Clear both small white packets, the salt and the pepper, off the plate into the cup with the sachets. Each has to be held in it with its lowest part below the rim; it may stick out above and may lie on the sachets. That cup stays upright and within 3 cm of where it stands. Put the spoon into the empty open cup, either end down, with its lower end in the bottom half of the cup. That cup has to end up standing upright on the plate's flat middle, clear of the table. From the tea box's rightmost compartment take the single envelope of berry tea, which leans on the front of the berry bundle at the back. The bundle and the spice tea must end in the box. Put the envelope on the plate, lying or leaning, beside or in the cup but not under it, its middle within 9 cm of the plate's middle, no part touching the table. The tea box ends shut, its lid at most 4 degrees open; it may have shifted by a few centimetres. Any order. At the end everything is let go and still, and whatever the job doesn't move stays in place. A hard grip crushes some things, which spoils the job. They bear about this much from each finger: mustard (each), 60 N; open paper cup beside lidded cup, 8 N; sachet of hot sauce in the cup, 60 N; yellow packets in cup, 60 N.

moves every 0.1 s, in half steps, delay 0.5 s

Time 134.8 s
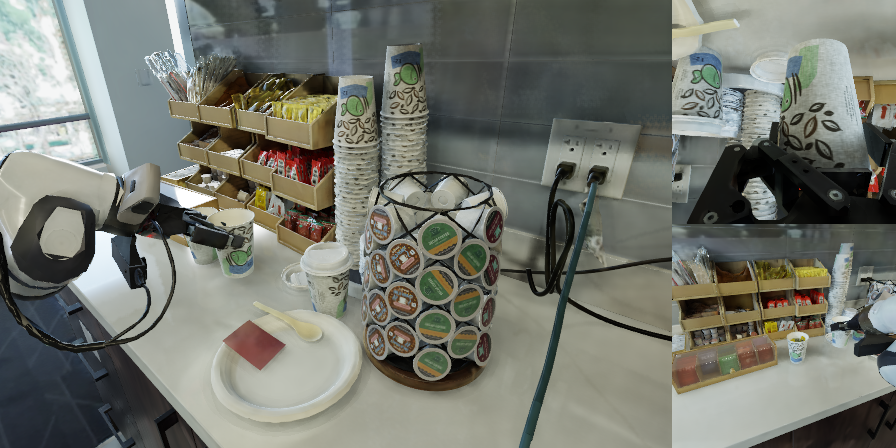C525 R450581414568554550440501580079e345487328

R549486422506522497500
R548484428506522497500
R547486426506522497500
R550484425506522497500
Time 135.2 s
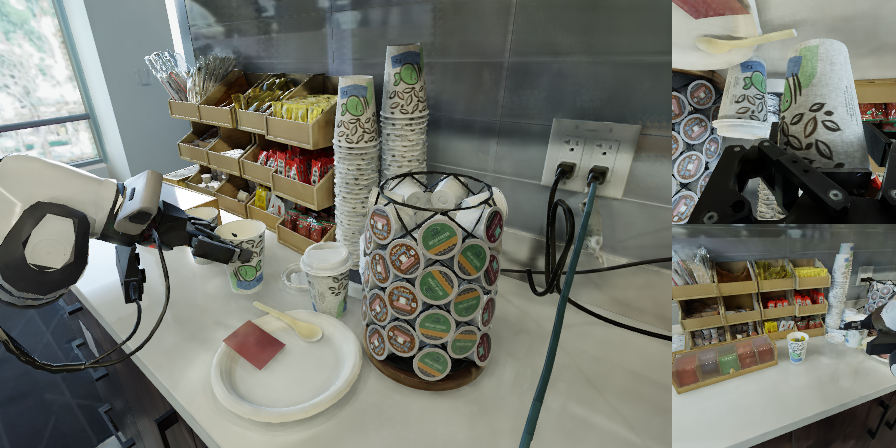C525 R458582401573555542449502586079e344486327

R550484429506522497500
R554484427506522497500
R556484426507522495500
R557482429507522495500e506510515
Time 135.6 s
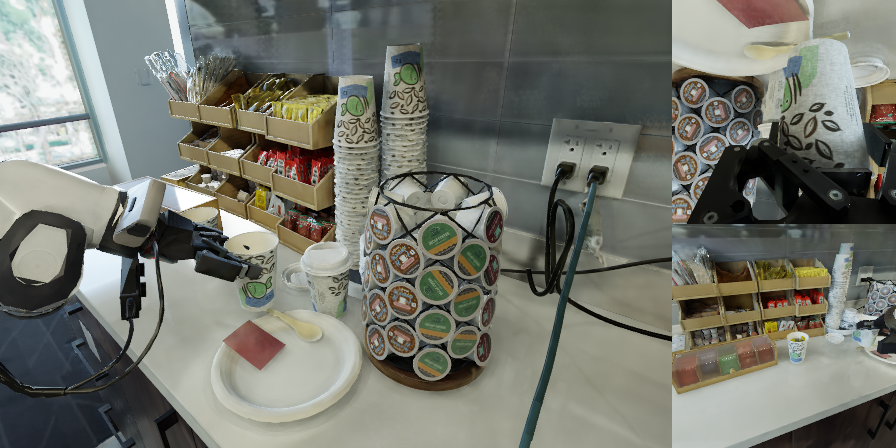C525 R465582389576555533459502591079e345485327

R559490430506522494500e513514523
R558496431506522494500
R548500449506516494500
R538516468506512494500
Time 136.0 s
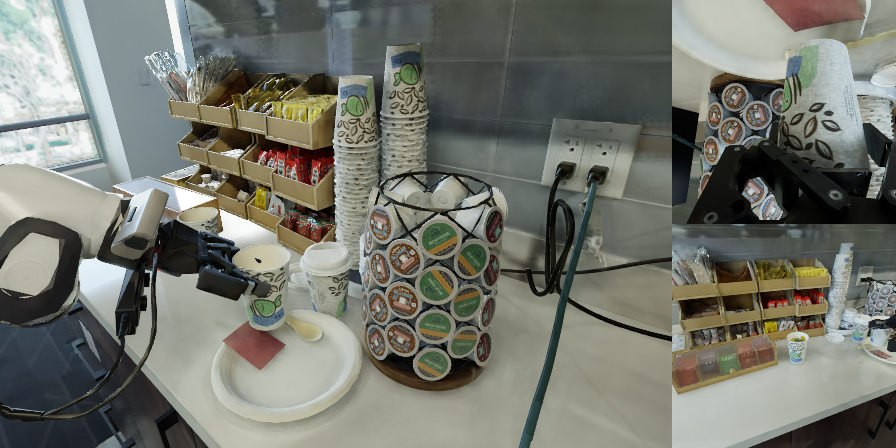C525 R471582377579556525468502595079e346485328

R525528488507506492500
R517524502505502491500
R515522510506500489500
R515518515506500489500
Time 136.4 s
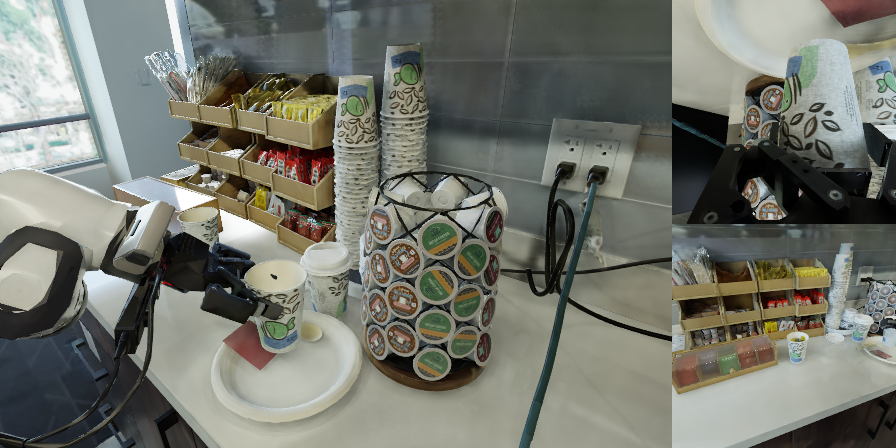C525 R478583365581556516479502598079e349485330

R515516518506498489500
R518514517506498489500
R518510517506498489500
R518508517505498491500
